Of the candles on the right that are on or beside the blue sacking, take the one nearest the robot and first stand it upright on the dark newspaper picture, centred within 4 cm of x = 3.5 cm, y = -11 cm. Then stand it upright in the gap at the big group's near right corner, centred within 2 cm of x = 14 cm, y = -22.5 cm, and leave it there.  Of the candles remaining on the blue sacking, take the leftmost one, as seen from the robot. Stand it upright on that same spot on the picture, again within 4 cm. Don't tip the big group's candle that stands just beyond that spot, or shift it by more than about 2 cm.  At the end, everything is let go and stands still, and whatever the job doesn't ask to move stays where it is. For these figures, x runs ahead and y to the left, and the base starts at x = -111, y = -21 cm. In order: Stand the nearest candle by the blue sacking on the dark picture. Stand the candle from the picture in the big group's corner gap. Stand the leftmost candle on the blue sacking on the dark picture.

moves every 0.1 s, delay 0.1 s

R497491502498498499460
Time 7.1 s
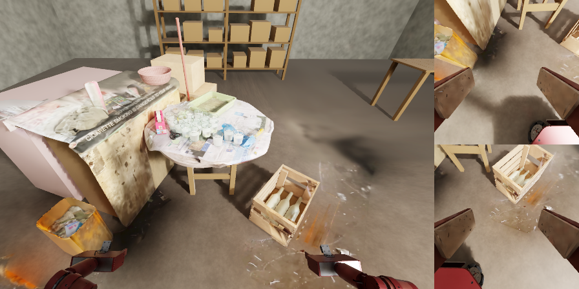C538 R600703333500580560600498502074e605641218 L398702335499580559600501500074e392641220 E500538

R496482502496497498460
R493469505497496498481
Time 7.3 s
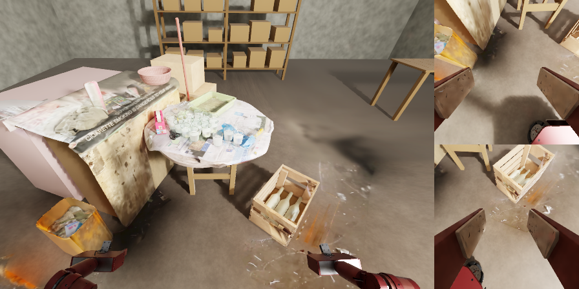C538 R599699334500582557600497505037e605641220 L398702335500580559600501500074e392641220 E500538

R490460506496496498492
R488452507496496498500
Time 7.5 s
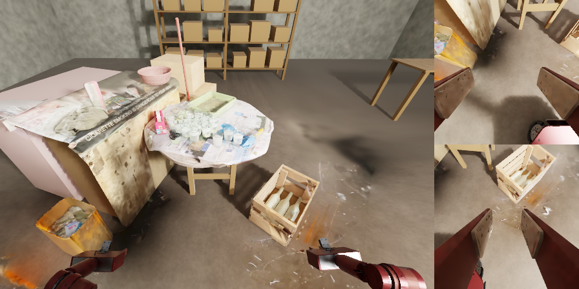C538 R597693335499583556600496508030e605641223 L398702335500580559600501500074e392641220 E500538

R487446509496496498500
R486445510496496498500
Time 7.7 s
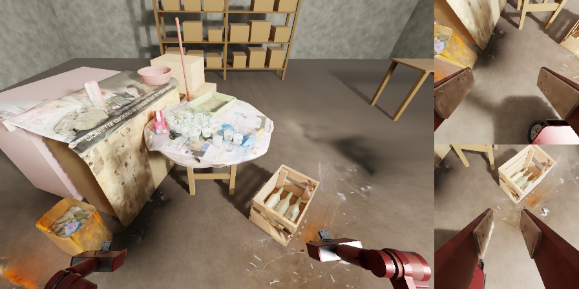C538 R593679337498585552599494512029e604640232 L398702335500580559600501500074e392641220 E500538

R486444510497496498500
R487449509497497498500
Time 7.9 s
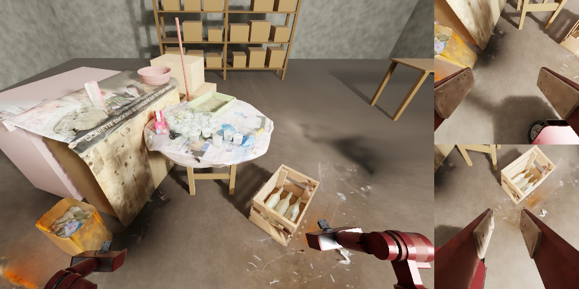C538 R591670339498586550599494515029e603639239 L398702335500580559600501499074e392641220 E500538

R488454508496497498500
R491461507496496498500
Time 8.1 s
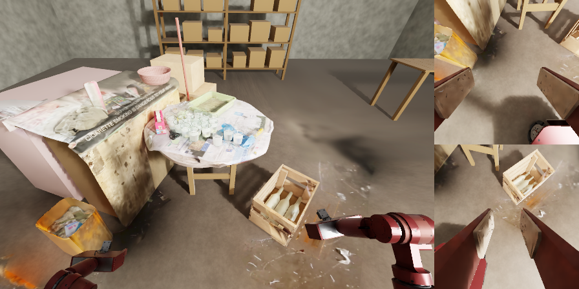C538 R587659340498588548598493518029e602636248 L398702335500580559600501499074e392641220 E500538

R493467506497496498500
R495476504497497498500
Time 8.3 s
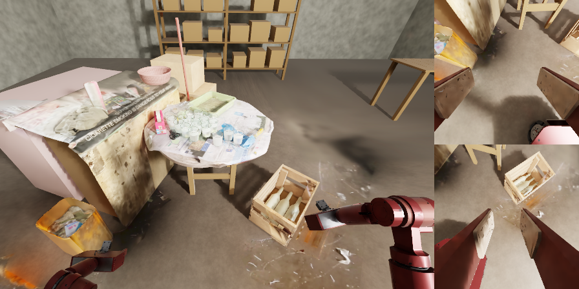C538 R585649342498589545597491523029e600632258 L398702335500580559600501499074e392641220 E500538

R496483503496496497500
R499492501497498498500
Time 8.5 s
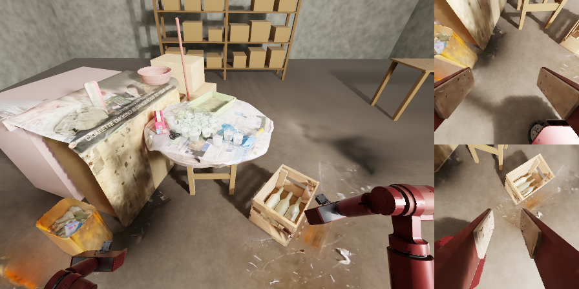C538 R584645343498590543596490526029e600630263 L398702335500580559600501499074e392641220 E500538

hold
R501501499
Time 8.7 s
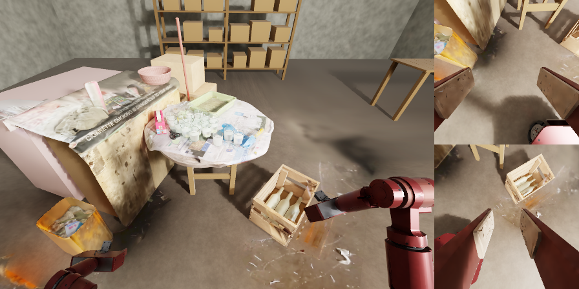C538 R583644343498590543596489527029e600629264 L398702335500580559600501499074e392641220 E500538

R501501499
R502501498
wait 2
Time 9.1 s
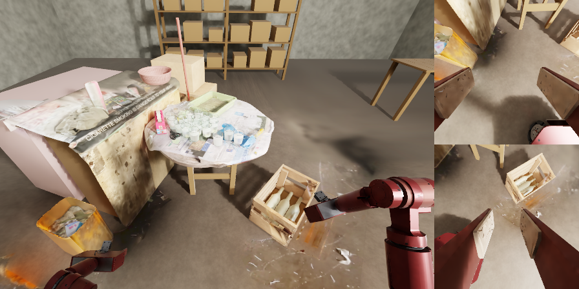C538 R583644343498591542596489527029e600629264 L398702335500580559600501499074e392641220 E500538

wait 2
B505499504
B510497507
B514496509
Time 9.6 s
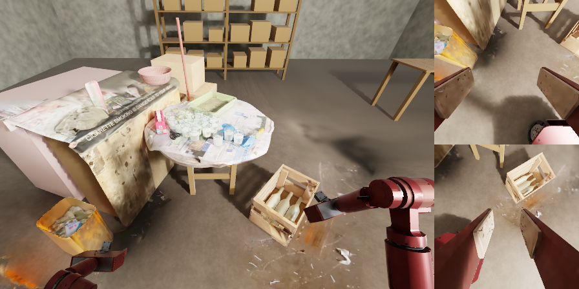C538 R583644343498591542596490526029e600629264 L398702335500580559600501499074e392641220 E500538

B517495510
B518494511
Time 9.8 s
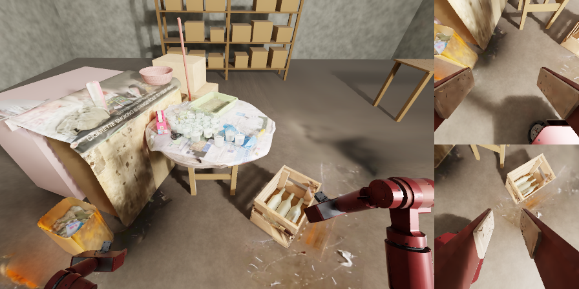C538 R583644343498591542596490526029e600629264 L398702335500580559600501499074e392641220 E500538

B518494512
B518494512
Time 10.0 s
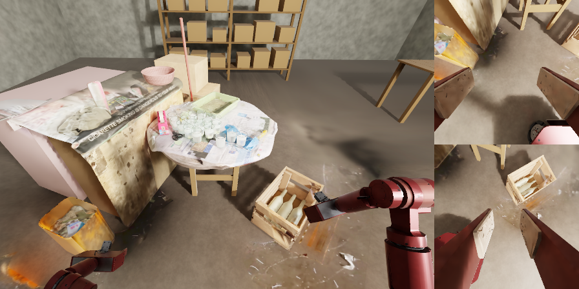C538 R583644343498591542596490526029e600629264 L398702335500580559600501499074e392641220 E500538

B518494512
B518494512
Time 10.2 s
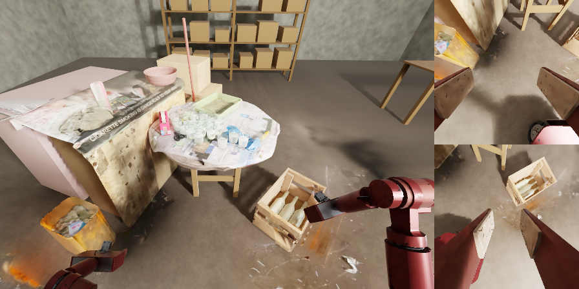C538 R583644343498591542596490526029e600629264 L398702335500580559600501499074e392641220 E500538

B518494512
B518494511
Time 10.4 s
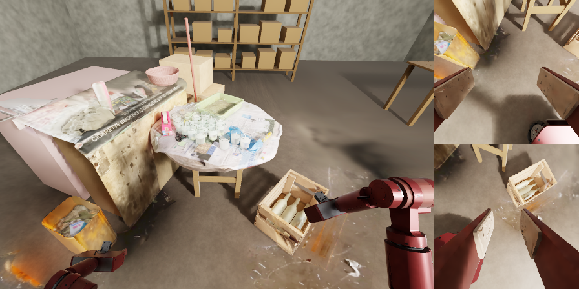C538 R583644343498591542596490526029e600629264 L398702335500580559600501499074e392641220 E500538

B518494511
B518494512
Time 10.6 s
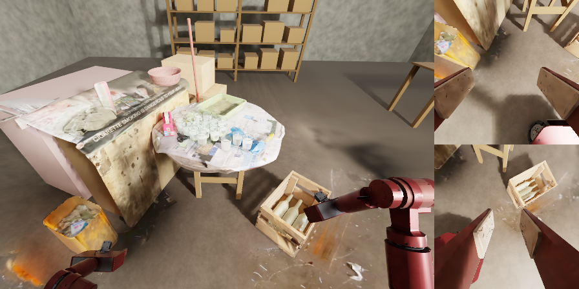C538 R583644343498591542596490526029e600629264 L398702335500580559600501499074e392641220 E500538

B518494512
B518495512
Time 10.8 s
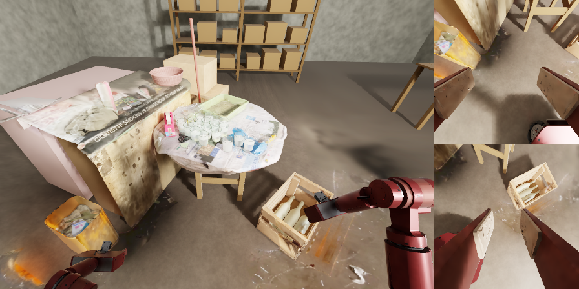C538 R583644343498591542596490526029e600629264 L398702335500580559600501499074e392641220 E500538

B518495512
B518494512
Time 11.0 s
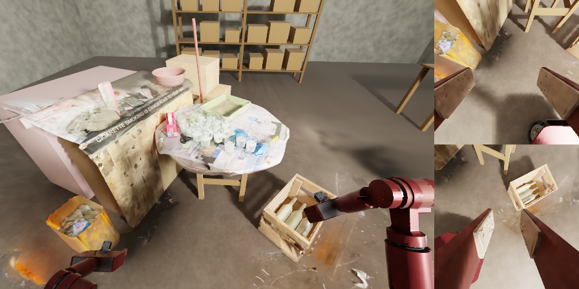C538 R583644343498591542596490526029e600629264 L398702335500580559600501499074e392641220 E500538

B518494511
B518494511
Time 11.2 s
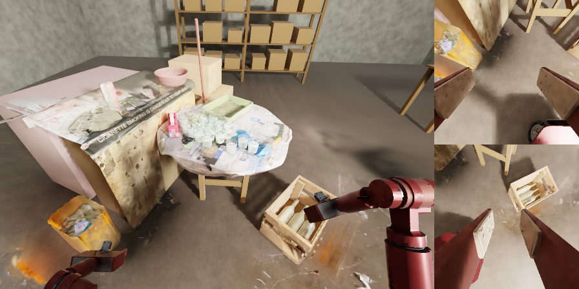C538 R583644343498591542596490526029e600629264 L398702335500580559600501499074e392641220 E500538

B518494511
B518494512
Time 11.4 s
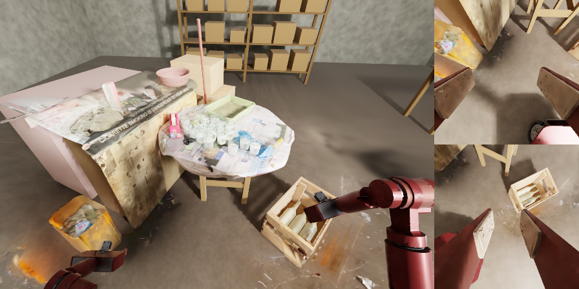C538 R583644343498591542596490526029e600629264 L398702335500580559600501499074e392641220 E500538

B518494512
B518494512
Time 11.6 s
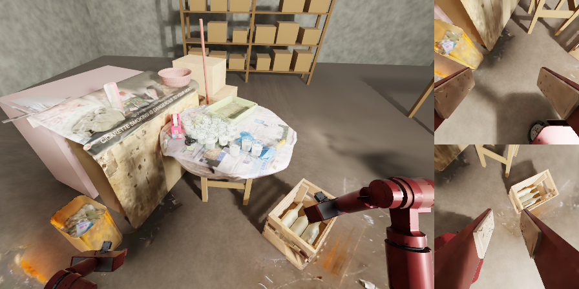C538 R583644343498591542596490526029e600629264 L398702335500580559600501499074e392641220 E500538

B518494512
B518494512
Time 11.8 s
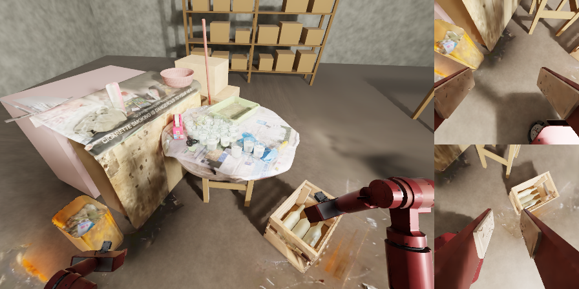C538 R583644343498591542596490526029e600629264 L398702335500580559600501499074e392641220 E500538

B518494512
B518494512
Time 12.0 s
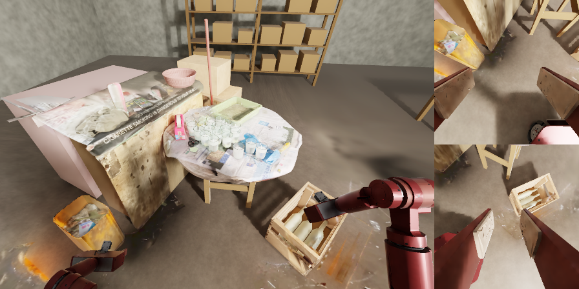C538 R583644343498591542596490526029e600629264 L398702335500580559600501499074e392641220 E500538

B518494512
B518494511
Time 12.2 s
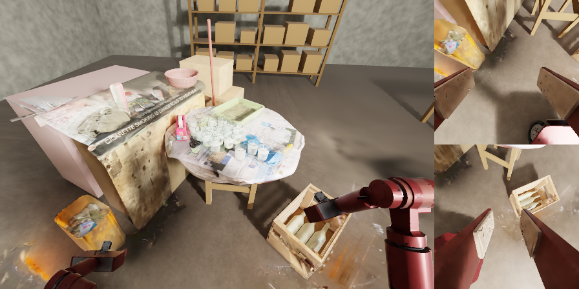C538 R583644343498591542596490526029e600629264 L398702335500580559600501499074e392641220 E500538

B518494511
B518494511
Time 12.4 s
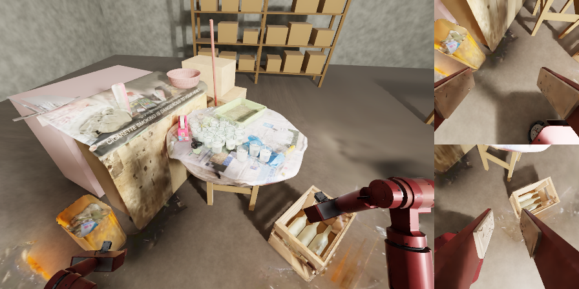C538 R583644343498591542596490526029e600629264 L398702335500580559600501499074e392641220 E500538

B518494512
B518494512
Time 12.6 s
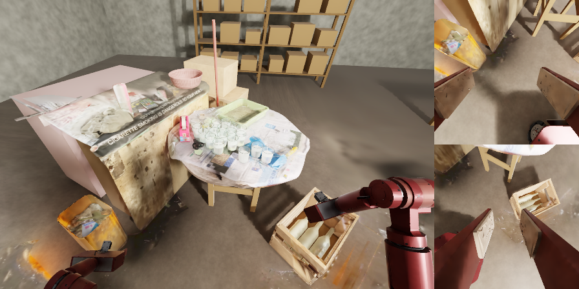C538 R583644343498591542596490526029e600629264 L398702335500580559600501499074e392641220 E500538

B518494512
B518494512
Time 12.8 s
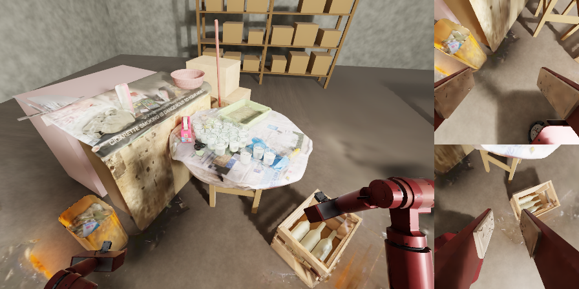C538 R583644343498591542596490526029e600629264 L398702335500580559600501499074e392641220 E500538

B518494512
B518494512
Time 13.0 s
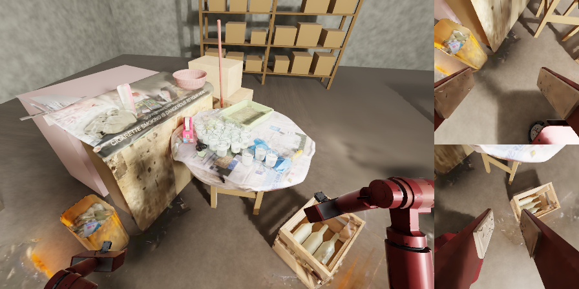C538 R583644343498591542596490526029e600629264 L398702335500580559600501499074e392641220 E500538

B518494512
B518494512
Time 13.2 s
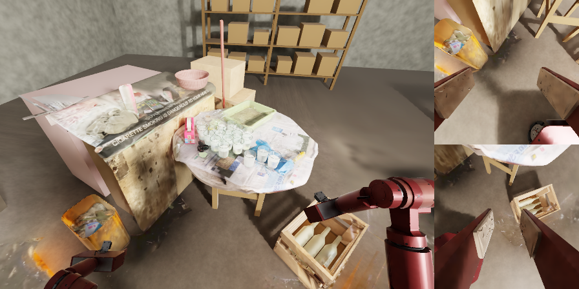C538 R583644343498591542596490526029e600629264 L398702335500580559600501499074e392641220 E500538

B518494512
B518494511
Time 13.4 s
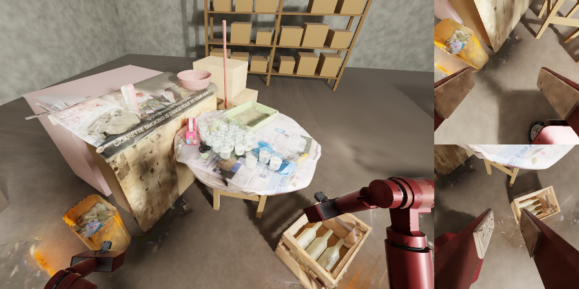C538 R583644343498591542596490526029e600629264 L398702335500580559600501499074e392641220 E500538

B518494511
B517495512
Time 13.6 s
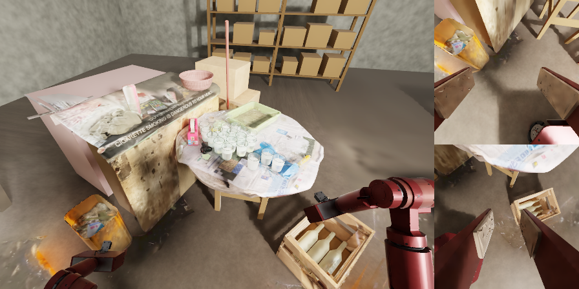C538 R583644343498591542596490526029e600629264 L398702335500580559600501499074e392641220 E500538

B517495512
B517494512
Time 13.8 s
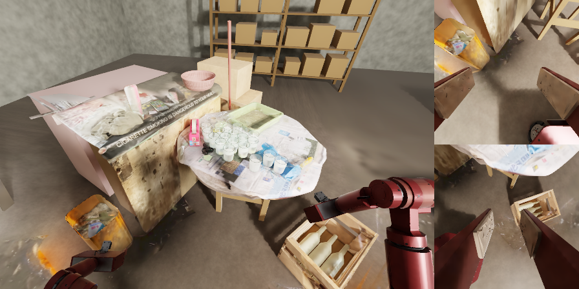C538 R583644343498591542596490526029e600629264 L398702335500580559600501499074e392641220 E500538

B518494512
B518494512
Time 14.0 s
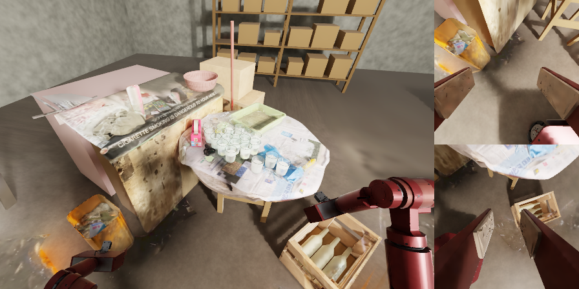C538 R583644343498591542596490526029e600629264 L398702335500580559600501499074e392641220 E500538

B518494512
B518494511
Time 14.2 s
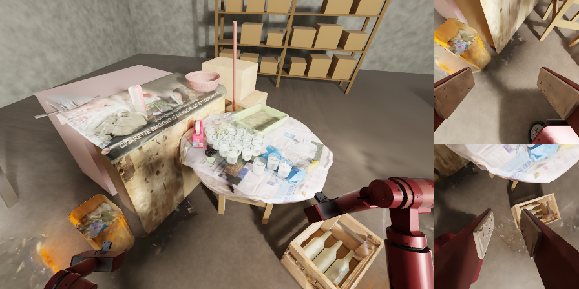C538 R583644343498591542596490526029e600629264 L398702335500580559600501499074e392641220 E500538

B518494511
B518494511
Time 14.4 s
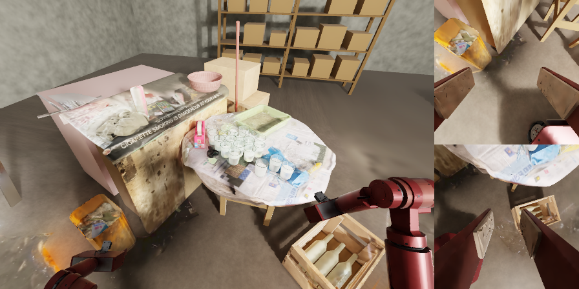C538 R583644343498591542596490526029e600629264 L398702335500580559600501499074e392641220 E500538

B518494511
B518494512
